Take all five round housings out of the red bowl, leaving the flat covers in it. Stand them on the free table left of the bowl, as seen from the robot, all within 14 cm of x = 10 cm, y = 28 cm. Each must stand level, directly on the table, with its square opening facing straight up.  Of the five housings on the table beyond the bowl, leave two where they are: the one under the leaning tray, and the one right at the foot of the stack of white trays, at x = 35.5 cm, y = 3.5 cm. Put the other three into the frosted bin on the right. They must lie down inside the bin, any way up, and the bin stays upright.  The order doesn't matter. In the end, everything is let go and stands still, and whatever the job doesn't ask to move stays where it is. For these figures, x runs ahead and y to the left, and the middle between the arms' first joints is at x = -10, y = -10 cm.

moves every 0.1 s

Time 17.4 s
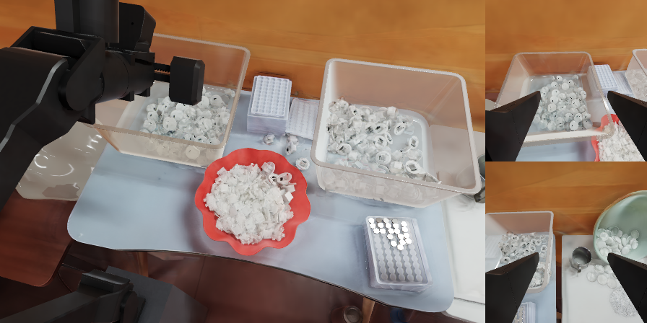C560 R616589307523561576596497473087 L465592348522563574596498473086

R496495501500499499460 L500500500500500500460
R493491503499499498460 L500500500500500500460
R491488504499499498460 L500500500500500500470
R492489503499500498474 L500500500500500500492
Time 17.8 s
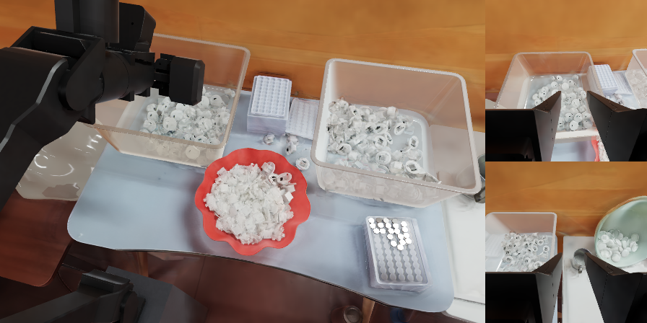C560 R613586308523561576597494475026 L465592348522563574596498473038

R492488503499499498500 L500500500500500500509
R492488503
R495492502499499499500
R495492502
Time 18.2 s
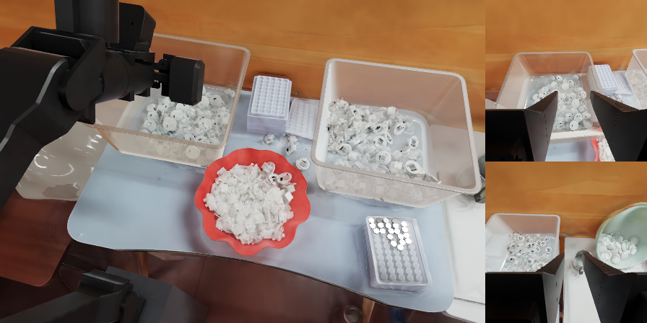C560 R610582309523562575597493477022 L465592348522563574596498473041

R493490502499499498500
R491488503
R491487503499499498500
R491489503498499498500
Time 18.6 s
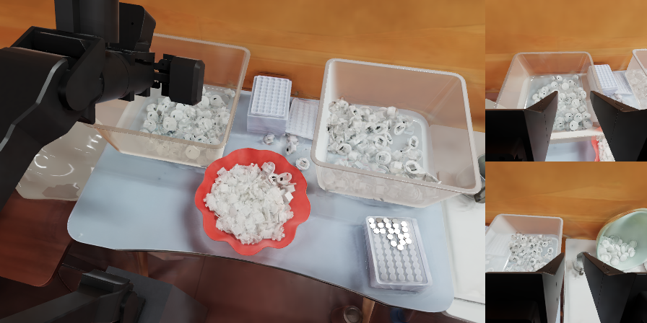C560 R607578311523563574597489479022 L465592348522563574596498473041

R491488503
R495492502499499499500
R495492502500499498500
R493491503499499498500
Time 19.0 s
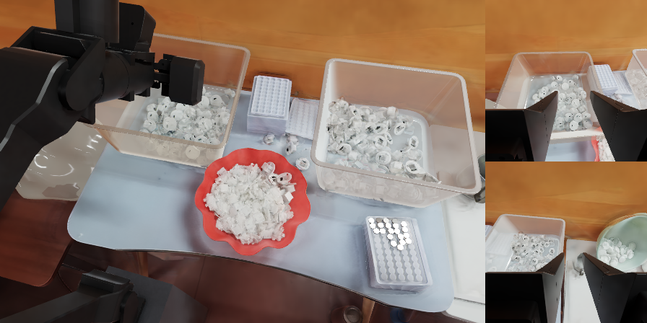C560 R604575312523563574597488480022 L465592348522563574596498473041

R491488503
R492488503499499498500
R493489503
R493490503499499498500
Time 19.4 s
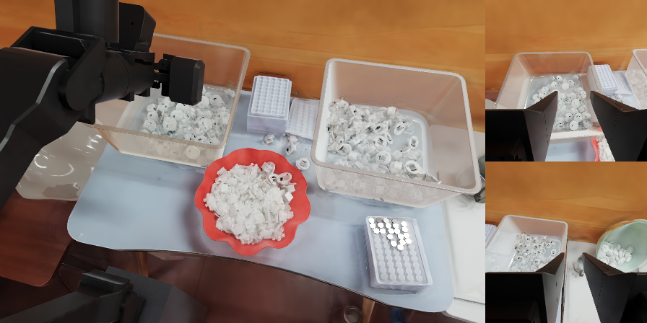C560 R600570313524564573597484483022 L465592348522563574596498473041

R494491502
R495492502
R495493502500500499500
R495494502499500498500
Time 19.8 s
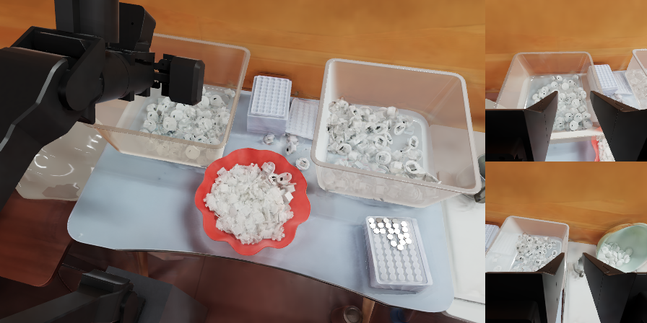C560 R598567314524564573597482483022 L465592348522563574596498473041

R496494502
R497494501
R497495501500499500500
R497495501
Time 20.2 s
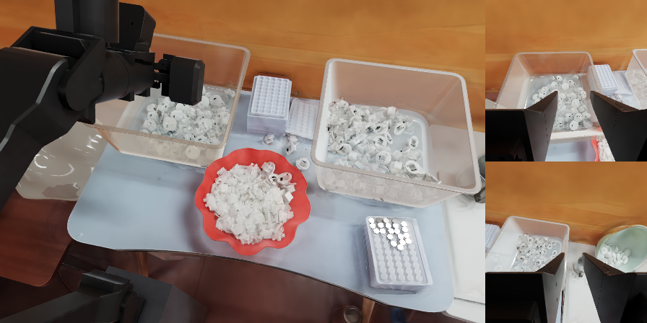C560 R596565315524565572597481484022 L465592348522563574596498473041

R497495501
R497495501500500499500
R498496501
R497495501
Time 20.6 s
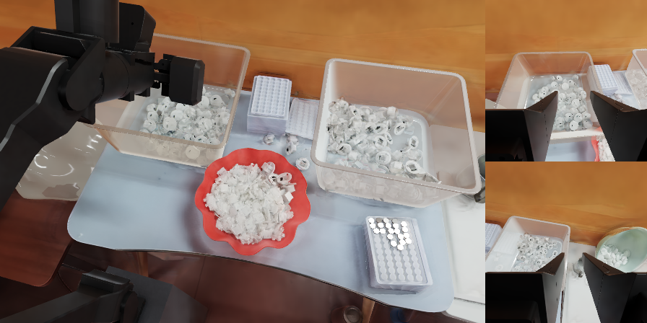C560 R595564315525565572597480485022 L465592348522563574596498473041

R497495501500499499500
R497496501
R498496501
R498496501
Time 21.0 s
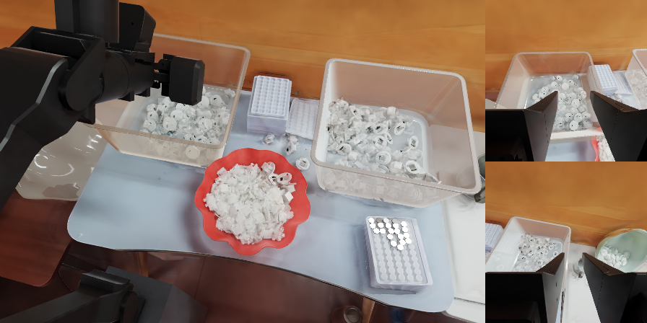C560 R594562316525565572597479486022 L465592348522563574596498473041

R498495501
R499496501
hold
hold
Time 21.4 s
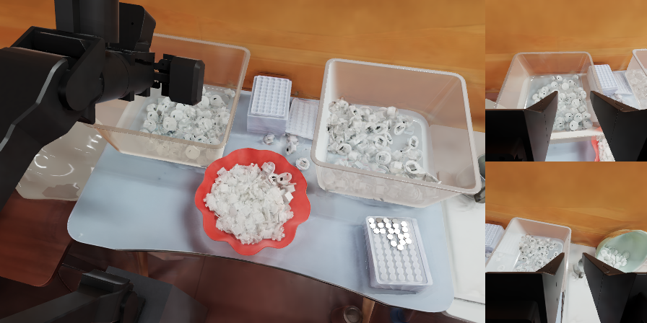C560 R593561316525565572597479486022 L465592348522563574596498473041

hold
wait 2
R494504505498498499500
R479517519495493497500
R457535534491486494500
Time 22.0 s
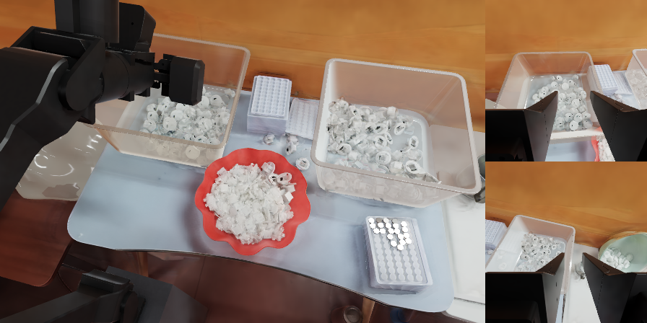C560 R588566321522567571597476493022 L465592348522563574596498473041

R434556545488480491500
R414572545486476488500
R399585536484473486500
R392594521484471485500
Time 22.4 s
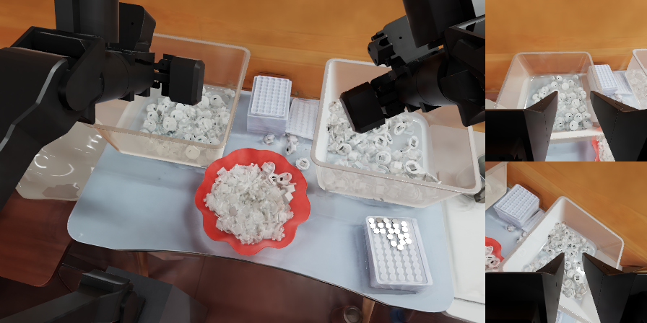C560 R552597336511578561587463532022 L465592348522563574596498473041

R393598504486471485500
R403596490488473486500
R419585480490477487500
R441565478493482489500
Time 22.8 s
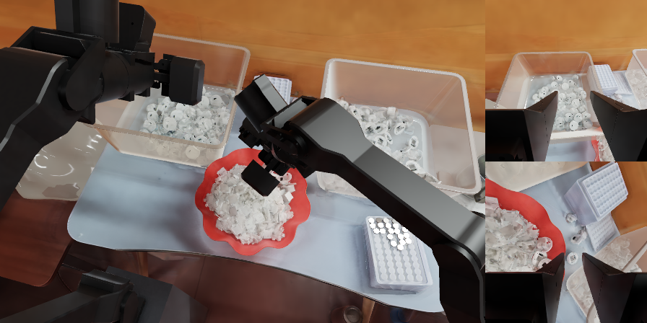C560 R516634331506586550562457566022 L465592348522563574596498473041

R466540484496489493500
R487516494498495498500
R498503499
hold
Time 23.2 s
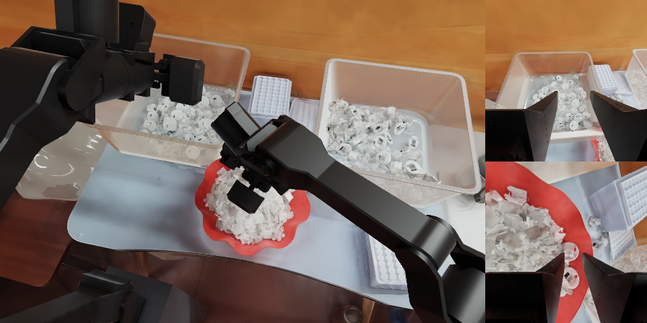C560 R510641329506587548556457571022 L465592348522563574596498473041

hold
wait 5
R499505503
R498511505
R498512505
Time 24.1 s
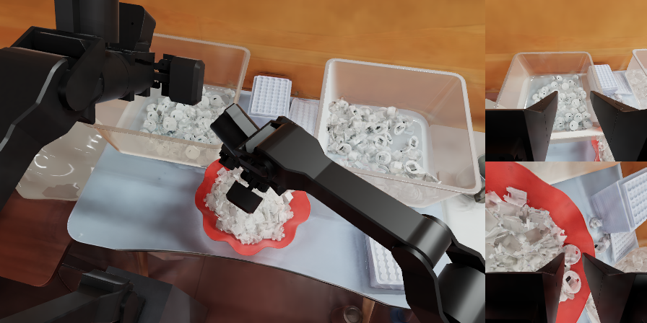C560 R509643330506587548556457571022 L465592348522563574596498473041

R499513506
R500512507
R500511506
R500506503500500501495
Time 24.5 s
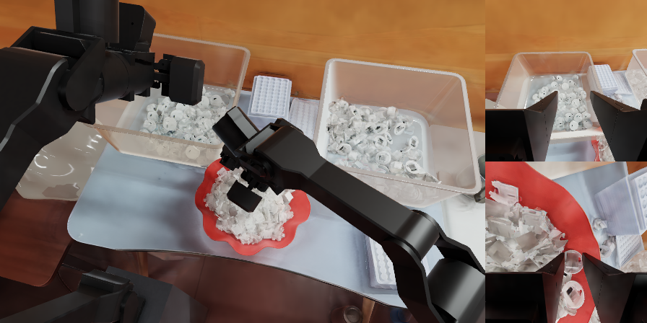C560 R510647332506587548556457571022 L465592348522563574596498473041

R500502501500500501495
R500500500500500500495
R500500500500500500495
R500500500500500500495
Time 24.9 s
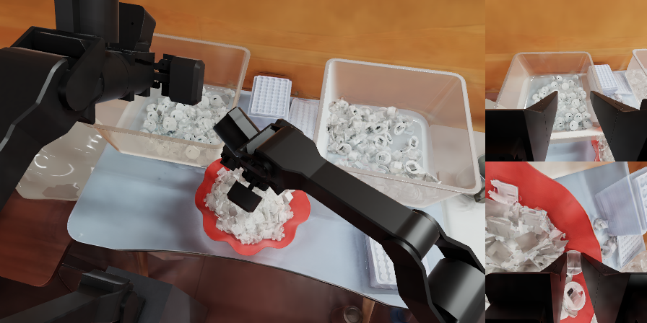C560 R510648332505587548556458571015 L465592348522563574596498473041

R500501500500500500495
R500500500500500500507
hold
R500488500
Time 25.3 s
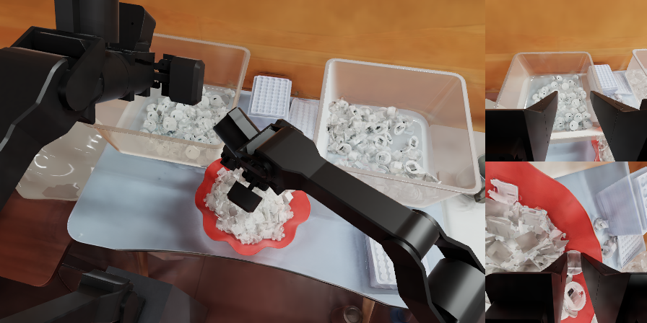C560 R510647332505587548556458571015 L465592348522563574596498473041

R500475500
R503467489504502507500
R506469478507503514500
R507471472508503518500
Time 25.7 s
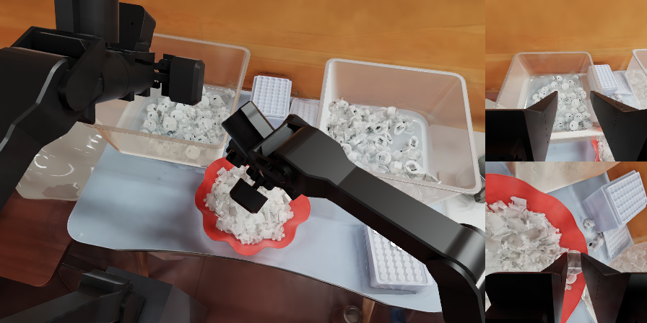C560 R511635327497584554563460567015 L465592348522563574596498473041

R507469473509503518500
R508468473509503518500
R507469473509503518500
R504482484500519526500
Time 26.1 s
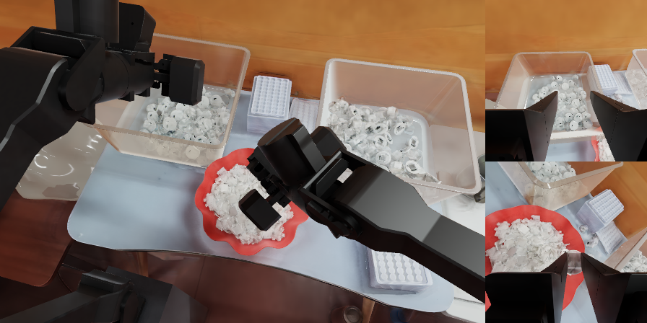C560 R513623316480574564576471558015 L465592348522563574596498473041

R502494495492535534500
R500500500487542539500
R500500500487542539500
R501500500492525523500
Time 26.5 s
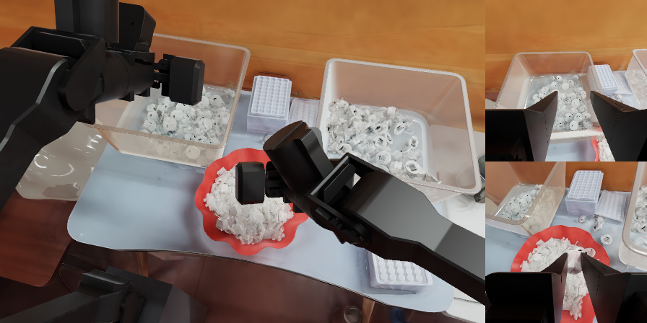C560 R514622316479574564598516513015 L465592348522563574596498473041

R500500500497508508500
hold
hold
hold
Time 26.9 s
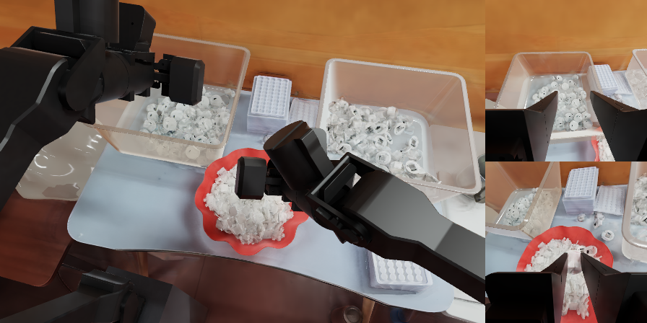C560 R514622316479574564597523505015 L465592348522563574596498473041

hold
R499496498500500503500
R497490493499501510500
R494480487498502520500
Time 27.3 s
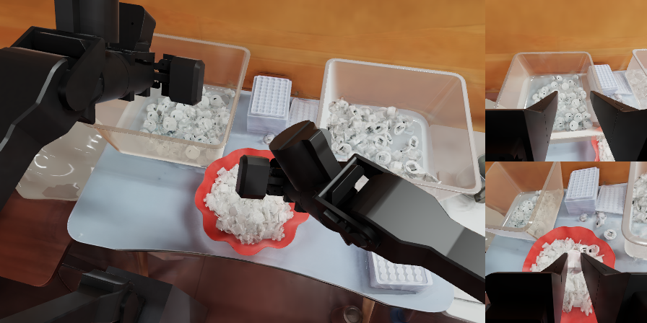C560 R513619314473572564595532504015 L465592348522563574596498473041

R492471481496502529500
R492464475494502534500
R493459469492500537500
R495457465491498538500
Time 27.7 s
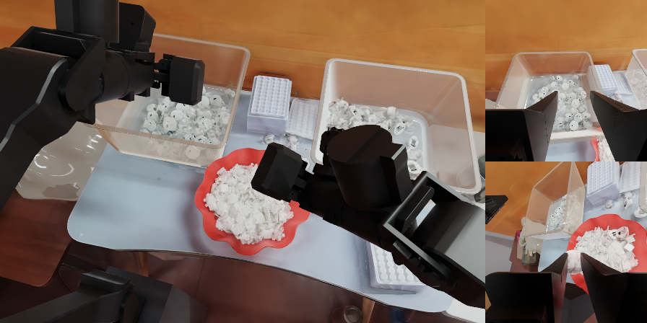C560 R510604304444558559570572496015 L465592348522563574596498473041

R497458462490495536500
R500462462490494532500
R503468464491493526500
R504476471493494519500
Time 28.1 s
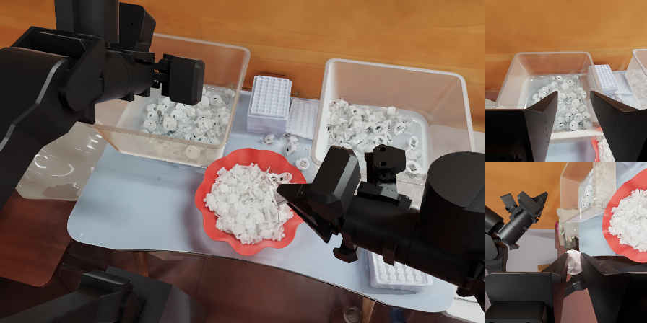C560 R510589289420536548535593489015 L465592348522563574596498473041

R503486482496496511500
R501495493499498505500
hold
hold
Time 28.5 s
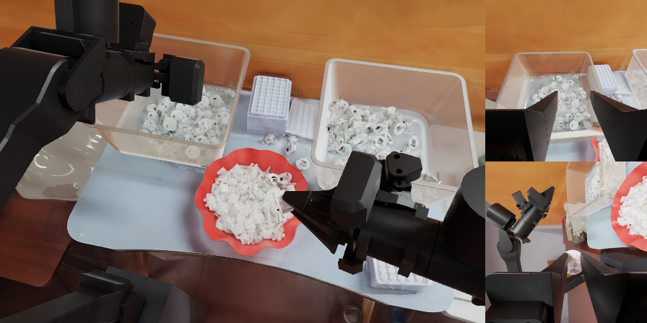C560 R511587287416531546528595488015 L465592348522563574596498473041

hold
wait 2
L505499496501502499500
L519494486504507497500
L535488472508515494500
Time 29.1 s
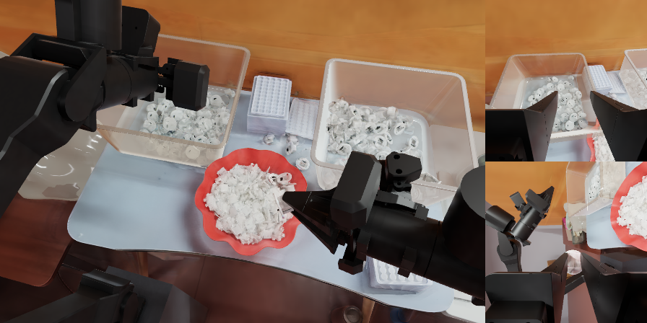C560 R511587287417531546528595488015 L470591345528560575594496467041

L547484457511521491500
L552483443514526489500
L551483432515530487500
L545485426514532486500
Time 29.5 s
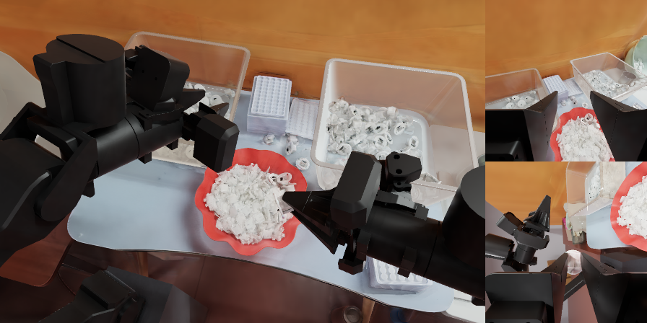C560 R511587287417531546528595488015 L491584321564538567575492434041

L535488424513531486500
L524491428512529486500
L515494437509525487500
L509497451507520490500
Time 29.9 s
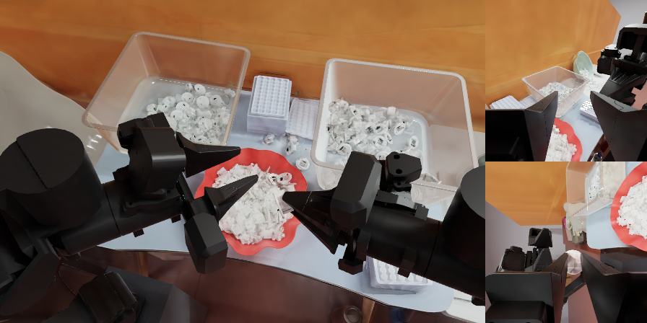C560 R511587287416531546528595488015 L500580294590515541542492410041

L504499470504512494500
L501500489502504498500
L500500498
L499500500
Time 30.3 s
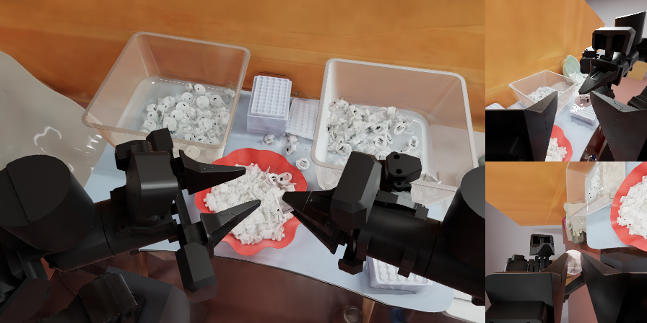C560 R511587287416531546528595488015 L501580289593511535536493407041

hold
hold
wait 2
L506506496503504500500
L516519487509510501500
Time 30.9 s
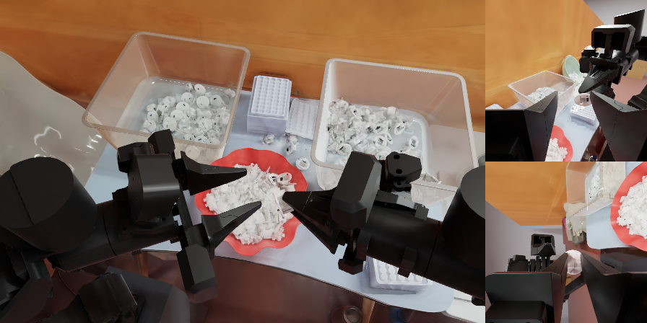C560 R511587287416531546528595488015 L502582287594510532532495405041

L518522484511512501500
L510513491506507501500
L502503498
hold
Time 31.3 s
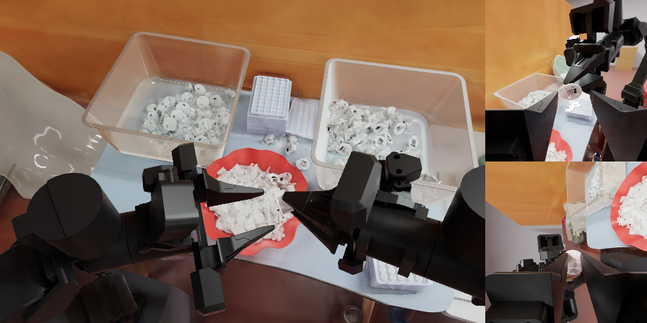C560 R511587287416531546528595488015 L506586284597509524523504403041

hold
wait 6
L502500501
L505501502
L506502503
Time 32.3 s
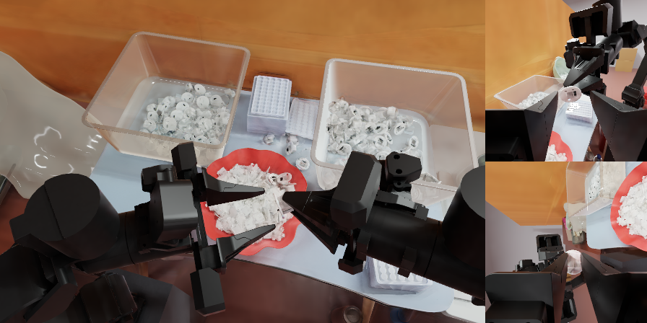C560 R511587287416531546528595488015 L506585284597507524523504403041

L505503502
L504503501
L504503502
L504502502
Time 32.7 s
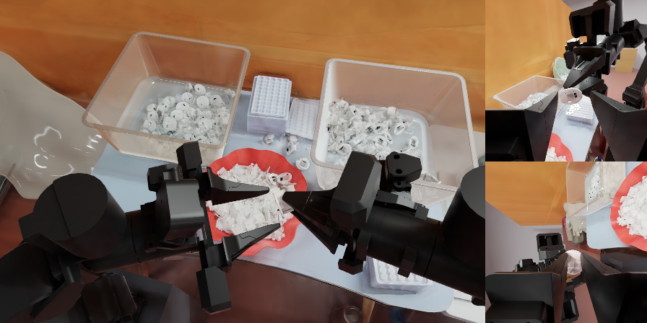C560 R511587287416531546528595488015 L507585284597506524523504403041

L504502502
L504502501
L504502502
L504502502
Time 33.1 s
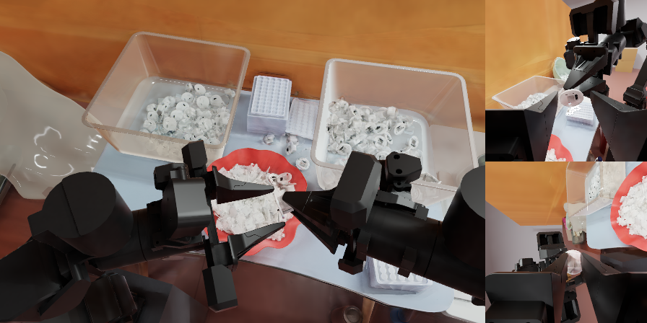C560 R511587287416531546528595488015 L509586285597506524523504403041

L505502502
L505503502
L505503502
L503503502
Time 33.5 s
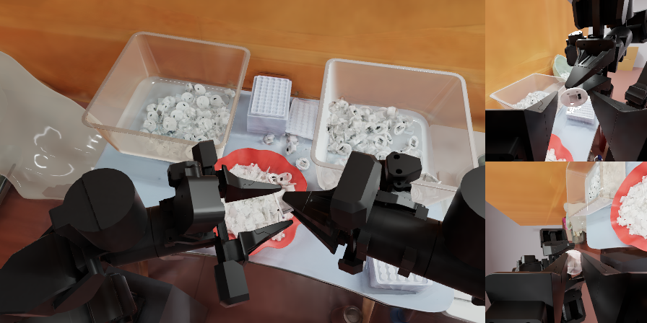C560 R511587287416531546528595488015 L511588286597508524523504403041

L501501501500500500495
L500501500500500500495
L501502500500500500495
L500501501500500500495
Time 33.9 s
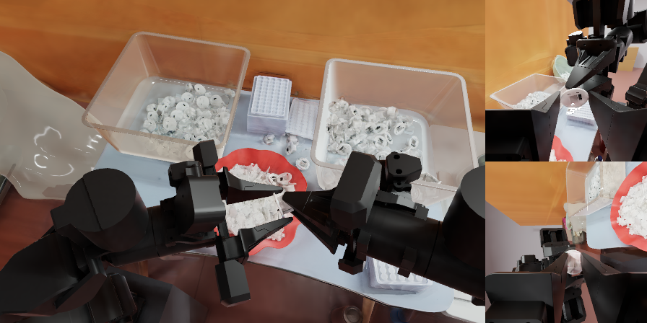C560 R511587287416531546528595488015 L512588286597508524524504403034

L500502500500500501495
L500501500500500501495
L500500500500500500495
hold
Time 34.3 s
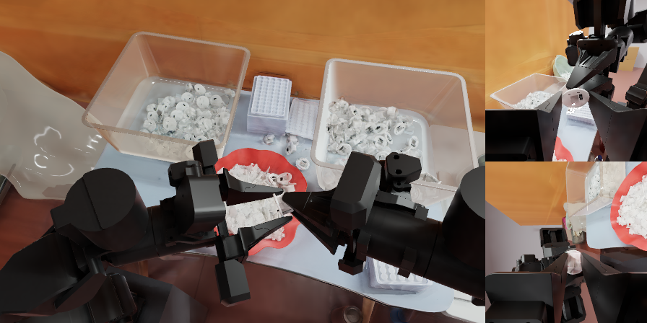C560 R511587286416531545528595488015 L512588286597508524524504403030

L500501500500500500509
hold
hold
hold
R500500500500500500514
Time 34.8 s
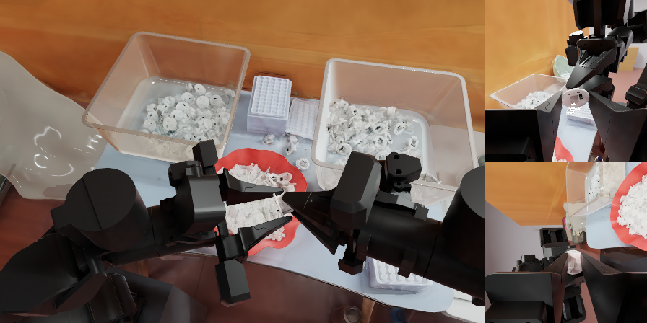C560 R511587286416531545528595488018 L512588286597508524524504403031

R500500499499500500510
R500500500
hold
hold
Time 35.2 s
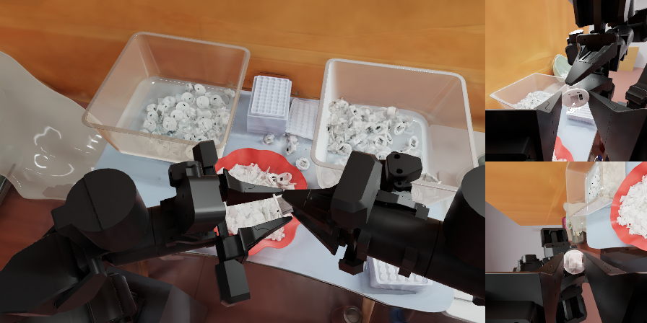C560 R511587286416531545528595487024 L511588286597509524524503403031

hold
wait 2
R502500498
R504499497
R505498497
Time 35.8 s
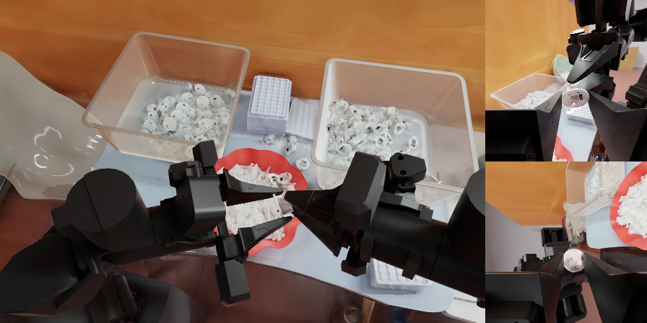C560 R512586286417531546528595487024 L511588286597509524524503403031

R505499498
R505499498
R504499498
R504499498
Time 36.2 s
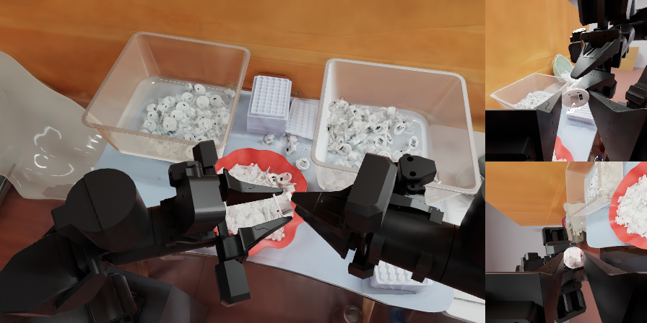C560 R513586285417531546528595487024 L511588286597509524524503403031

R504500498
R504499497
R504500497
R504499497
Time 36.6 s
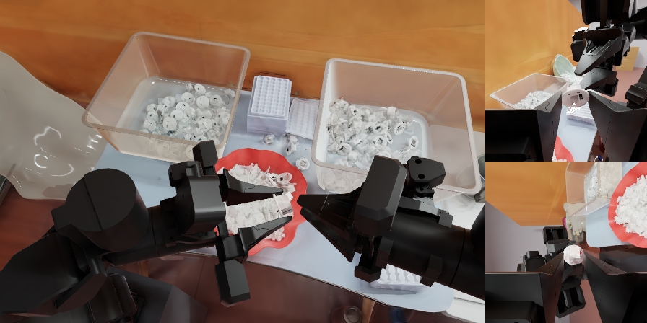C560 R515585284417531546528595487024 L511588286597509524524504403031

R504499498
R504499498
R504499498
R502500499
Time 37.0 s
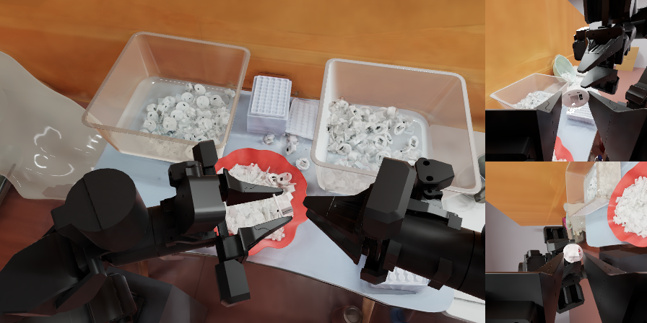C560 R516585283417531546528595487024 L511588286597508524524504403031

hold
hold
hold
L500503505500498502500
L498515518501493508500
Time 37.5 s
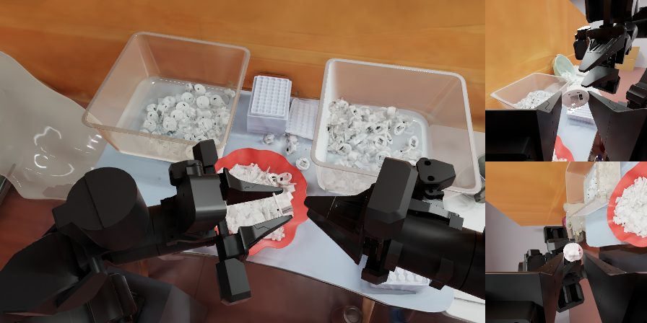C560 R517585283417531546528595487024 L511589288596510526525504403031

L492533535502486517500
L482549550502481526500
L469560557500478533500
L452568557497478538500
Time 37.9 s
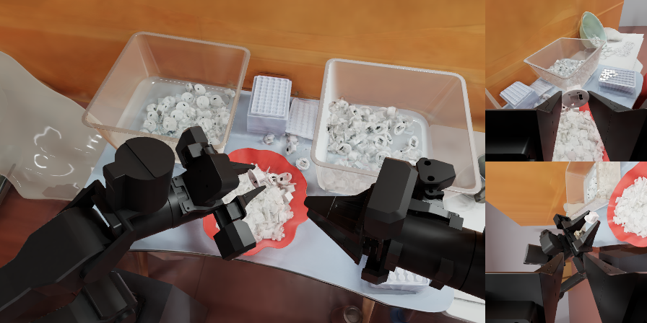C560 R517585283417531546528595487024 L501609307576543549545519413031

L436572550493479542500
L423571537488481544500
L416565520483485542500
L415556503478489538500
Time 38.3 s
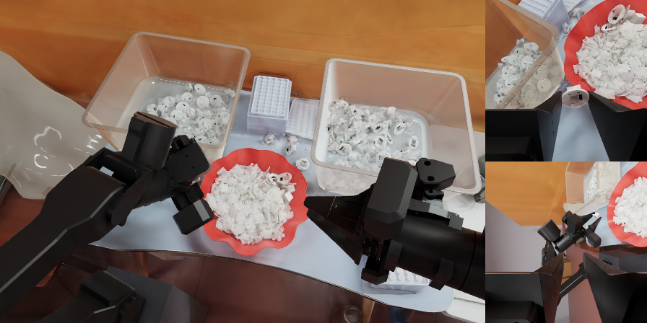C560 R516585283417531546528595487024 L470635319526583549549532419031

L421545487475493533500
L432535477474496526500
L445525474476497519500
L461515477481499513500
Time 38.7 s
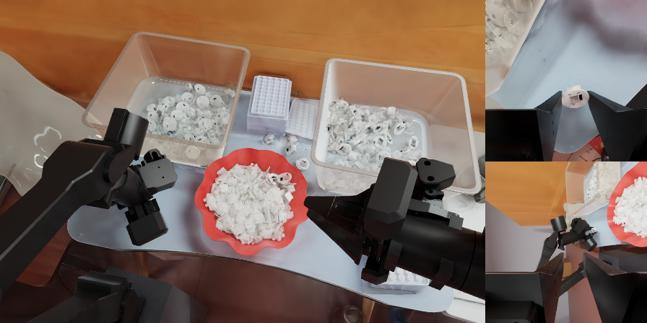C560 R516585283417531546528595487024 L445648311494598518544519412031

L478507485489500507500
L492503494495500503500
L499501499
hold
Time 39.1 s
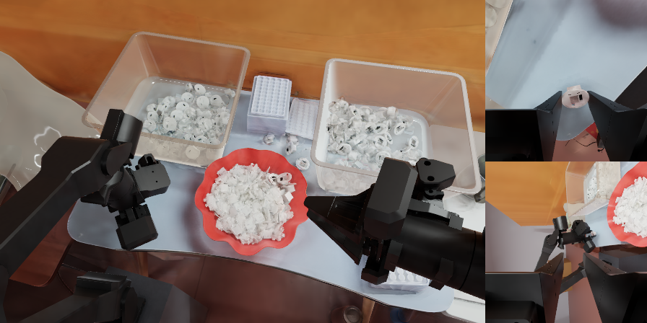C560 R516585283417531546528595487024 L441649308490599511543515411031

hold
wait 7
L486505494493501505500
L462512482478504514500
L456512478474506516500
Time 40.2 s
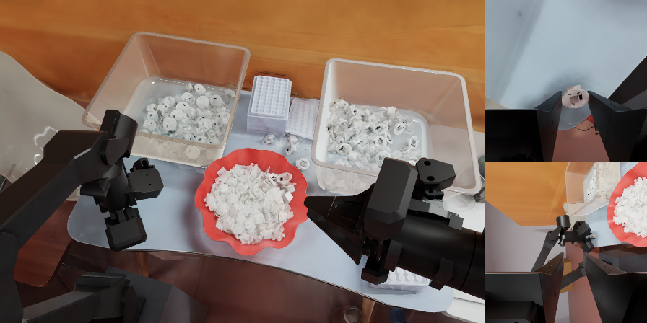C560 R516585283417531546528595487024 L433651304479598495539504408031

L476505487485504508500
L494501497496501502500
hold
hold
